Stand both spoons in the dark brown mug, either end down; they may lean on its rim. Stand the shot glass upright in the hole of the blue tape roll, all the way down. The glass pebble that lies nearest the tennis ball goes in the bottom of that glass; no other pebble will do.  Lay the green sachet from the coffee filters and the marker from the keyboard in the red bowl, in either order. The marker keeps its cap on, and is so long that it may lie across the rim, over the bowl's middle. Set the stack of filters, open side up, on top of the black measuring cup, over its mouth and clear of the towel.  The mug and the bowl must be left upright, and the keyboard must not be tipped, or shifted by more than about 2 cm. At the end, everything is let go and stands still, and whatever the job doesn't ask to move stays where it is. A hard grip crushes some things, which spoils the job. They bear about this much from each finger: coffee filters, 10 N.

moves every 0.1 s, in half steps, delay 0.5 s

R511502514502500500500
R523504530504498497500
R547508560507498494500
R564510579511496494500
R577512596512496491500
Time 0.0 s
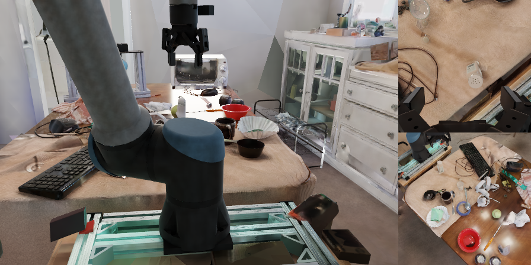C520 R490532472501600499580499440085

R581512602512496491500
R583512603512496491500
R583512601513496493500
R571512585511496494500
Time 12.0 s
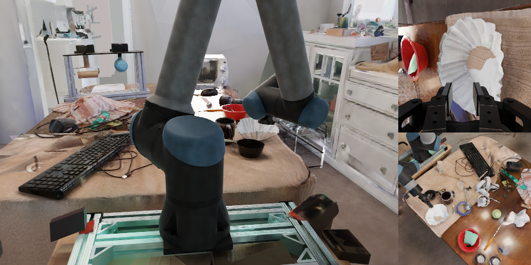C520 R557584520488566574505575434025

hold
R491512496496502503500
R484526493493504508500
R482544510495504505500
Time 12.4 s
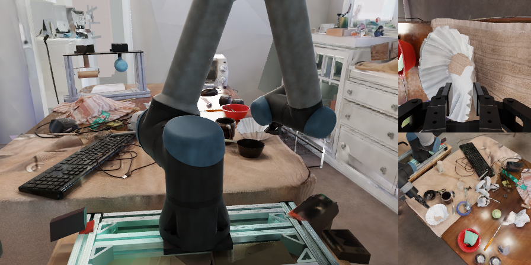C520 R561590515485567573509575434025

R484552530
R487550537
R491540533
R495522517
R498510509
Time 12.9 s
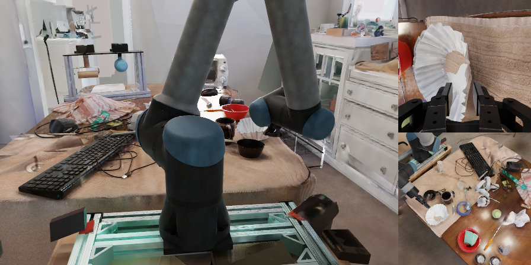C520 R559593514485568572506573432025

R500500500498500500484
R500498502498500500484
R500498502500500500484
hold
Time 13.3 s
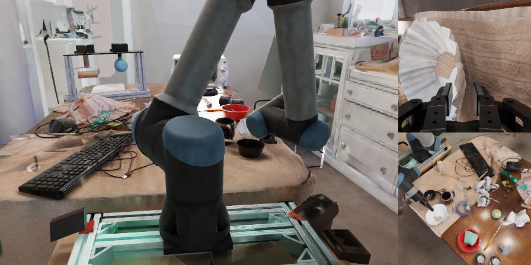C520 R558601520485568572506573432025

hold
hold
hold
hold
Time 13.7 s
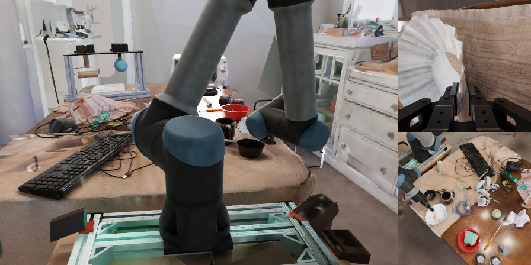C520 R557601520484568571506573431010

hold
R500480500
R500460500
R504436481
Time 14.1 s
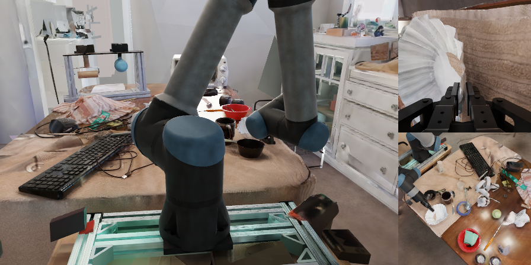C520 R557601520485568572506573432009

R509428463
R513440428
R513458405498500498500
R493474391
R474474395
R456476399
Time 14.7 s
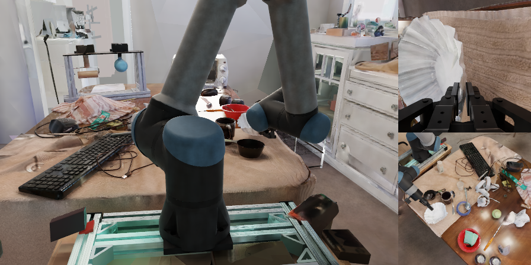C520 R558594519484568572506573432009

R450476400
R452478408500500498500
R454480418
R467484441
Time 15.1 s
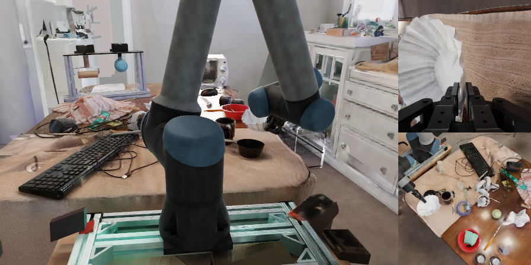C520 R558586502485569571506572431009

R477490458
R490496480
R496500491
hold
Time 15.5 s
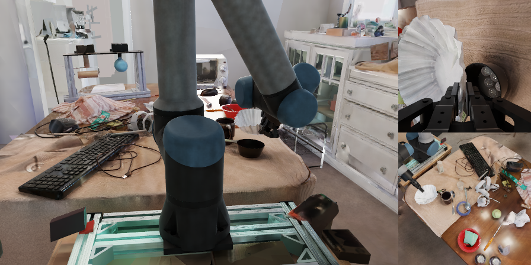C520 R550582485485569570506572431009

hold
hold
hold
R499512496496500493500
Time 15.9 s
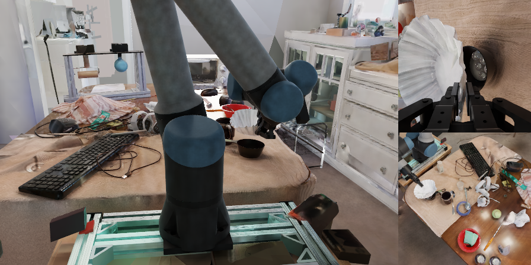C520 R546580478485569571507572431009

R499524494495500487500
R498536492494500483500
R499538494497500484500
R499534496498500490500
R500530498
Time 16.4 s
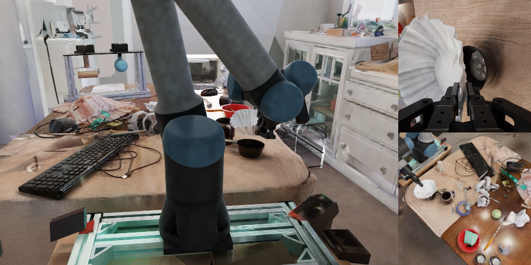C520 R546581478486570570507572431009

R498518500
R498508500
R498500500500500500519
R498500500500500500519
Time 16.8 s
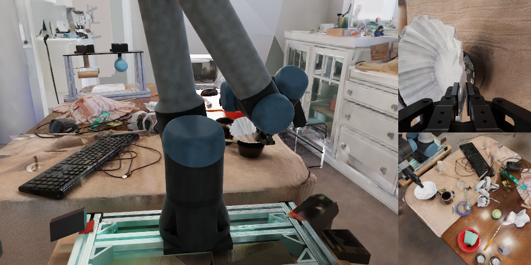C520 R546586477493573568514569429009

R500500500500500500519
R500500500500500500507
hold
hold
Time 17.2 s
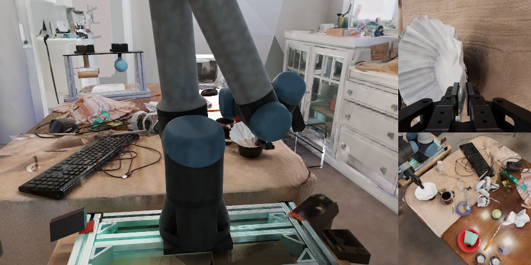C520 R546589477493573568514569429009

hold
R501486485
R502470473
R501444455500500498500
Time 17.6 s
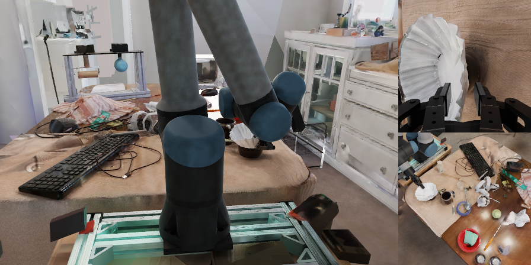C520 R546589477493573568514569429028

R496428450499498496500
R461422478497494484500
R429426511493488477500
R402432541491486469500
R399434544490486471500
R400450558491486469500
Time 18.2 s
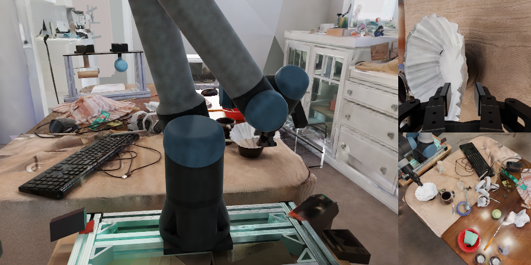C520 R545583472493573568514568428028

R402466570489484468500
R414494586489482466500
R424514594489482466500
R437538601489484468500
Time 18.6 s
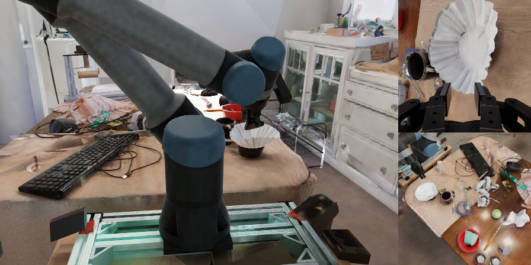C520 R531569474500577564530561427028

R444548604489484468500
R450556604489484468500
R450556604489484468500
R450556604490484470500
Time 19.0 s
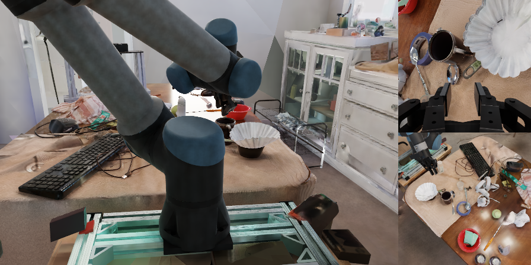C520 R516565486509580560547549427028

R448554605490484470500
R450554604490484470500
R450554602489484468500
R457546589492486473500
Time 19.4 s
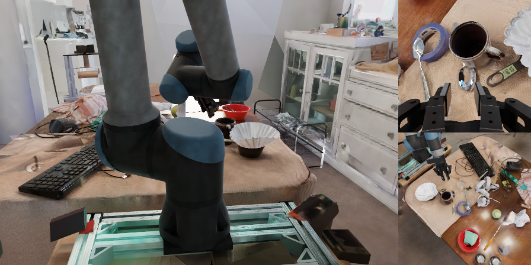C520 R506574504520581556563533430028

R463540577493488477500
R474528552495492485500
R482522539496494489500
R491510516499496494500
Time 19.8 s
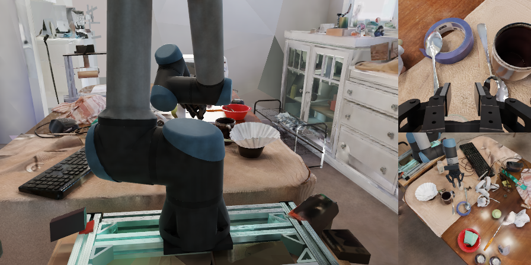C520 R498583523530579553575515435028

R496504509
hold
hold
hold
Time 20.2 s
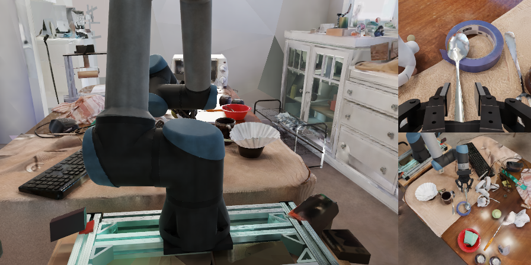C520 R492590536537577552580502440028

R501518504
R506532509
R509548512
R511548514
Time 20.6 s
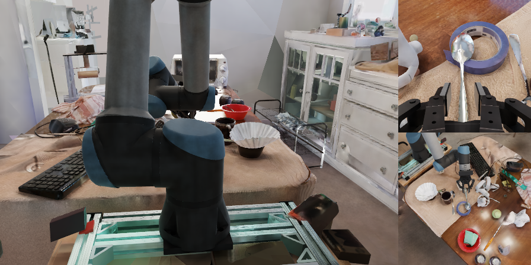C520 R491591537538576552581500441028

R511546512
R511538512
R508522509
R505510505
R502500502500500500472
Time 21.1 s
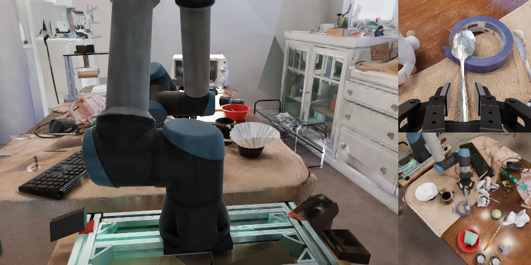C520 R492598539538576552581500441028

R502500502500500500472
R502500502500500500473
R502500502500500500487
R502500500500500500491
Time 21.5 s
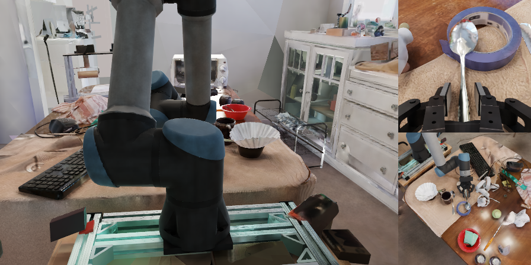C520 R493602540538576552581500441028

R502500500500500500491
R499482496500500500491
R496462493
R497424484496498503491
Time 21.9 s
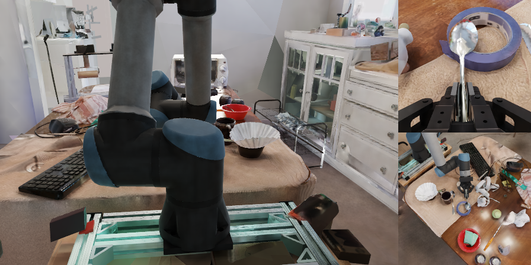C520 R493602540538576552581500441009

R497398478493498504491
R508380472482494510491
R518378470472492512491
R530380467466490515491
R534380466466490515491
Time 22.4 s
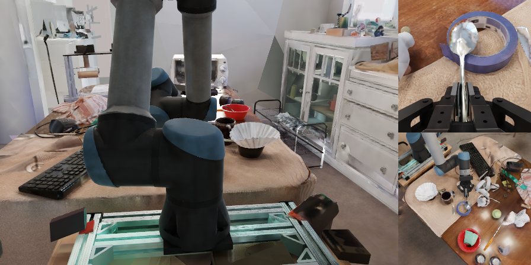C520 R493598540538577552581500441009

R544396458465490518491
R551408452461488520491
R551436450452486524491
R547450453442482526491
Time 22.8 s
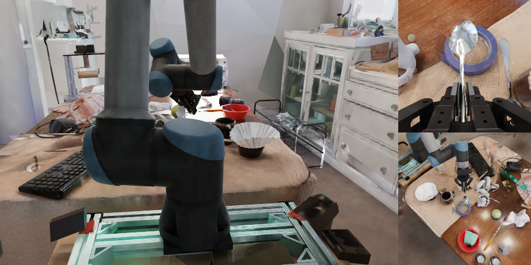C520 R495579535531585542583497445009

R547468453439482529491
R549474451439482529491
R552484448441482529491
R552486448440482527491
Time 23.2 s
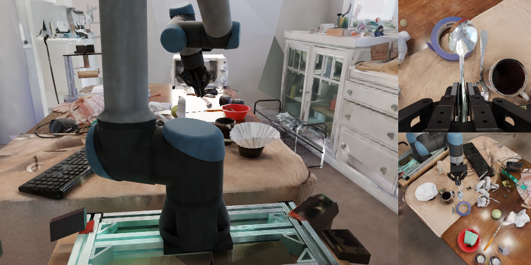C520 R503562527518596522587494452009

R547492453450484523491
R541492461457488519491
R529496471470492514491
R521496481478494511491
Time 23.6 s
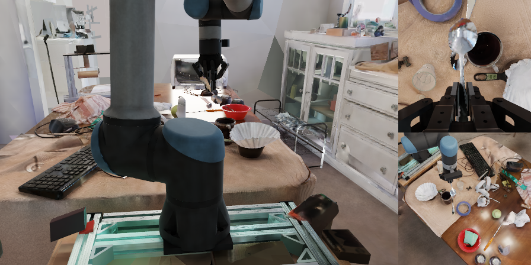C520 R511556518500599485593495464009

R511500492491496504491
R505500497
hold
hold
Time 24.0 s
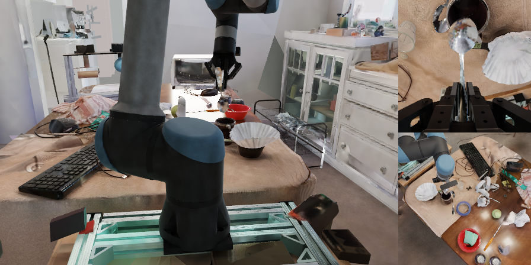C520 R519554510489589455597499474009

hold
R497516496504500499491
R494534493508500498491
R496562499508500498491
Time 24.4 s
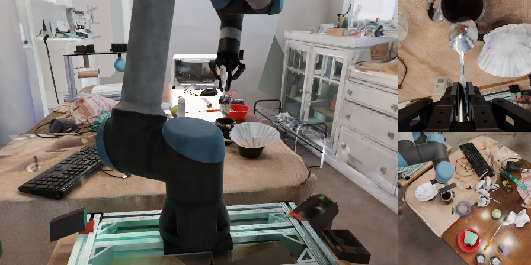C520 R521554508488585449597500476009

R499576506
R502586512
R501588512
R500570510
R500554508
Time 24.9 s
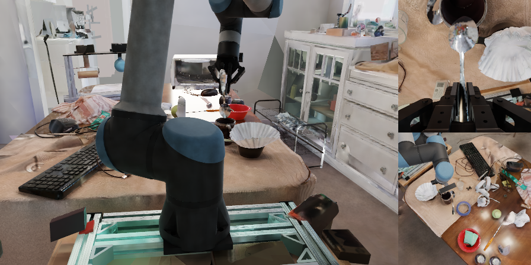C520 R521558508488587452597500476009

R498528502500500500517
R496514501500500500517
R496504499500500500517
R496502501500500500509
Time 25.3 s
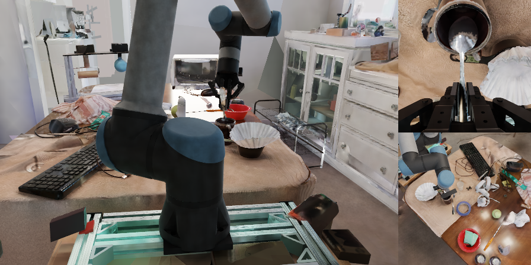C520 R521573510489587453597500476009

hold
hold
hold
hold
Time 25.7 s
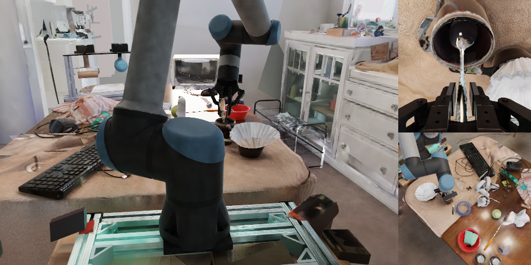C520 R522577510489587453597500476026

hold
R504486518
R507474535
R488456550510496500500
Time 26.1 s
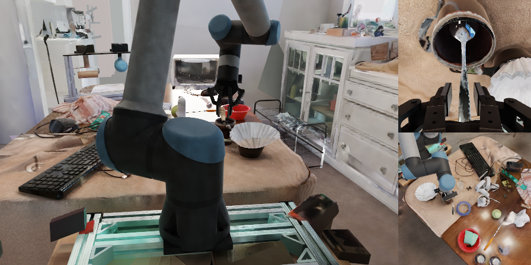C520 R521577510489587453597500476026

R464448551518490498500
R422470527534482497500
R398496503542478495500
R382530482548476494540
R386538483546478494540
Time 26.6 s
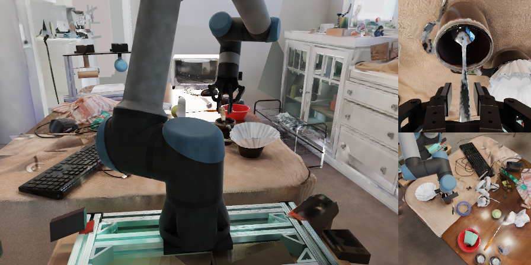C520 R522575514489588453597500476026

R401542484540480496540
R413536486534482497533
R439524490524488497521
R456516493518492498509
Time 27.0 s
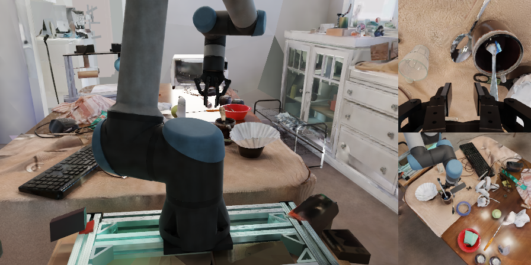C520 R505572518495597475599502489026

R481504498508496498500
R492500500
R500496500
hold
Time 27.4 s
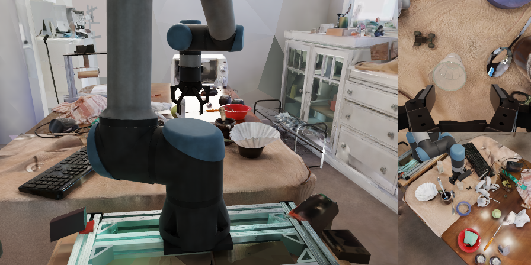C520 R491579515499600494600501499067

hold
hold
hold
hold
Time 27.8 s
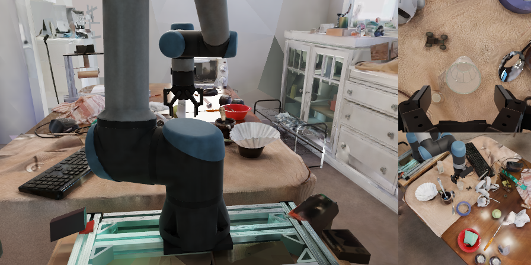C520 R487581515500600499600500502071

R500516500
R500536502
R500560500
R502570500
R502562498
R502550500
R502526498500500500460
R502514498500500500460
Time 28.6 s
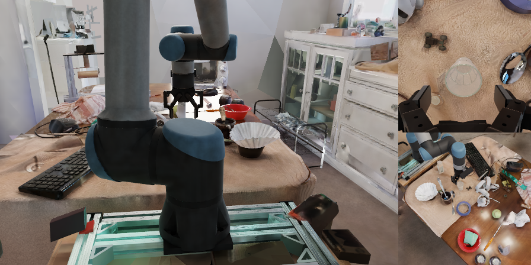C520 R487584515500600500600500502071

R502504498500500500460
R502504500498500500460
R502504500498500500460
R502504498500500500460
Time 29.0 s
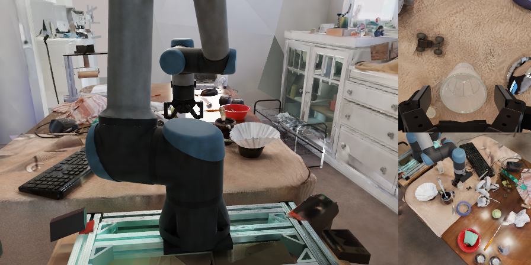C520 R487594515500600500600500502071

R502502498500500500460
hold
hold
hold
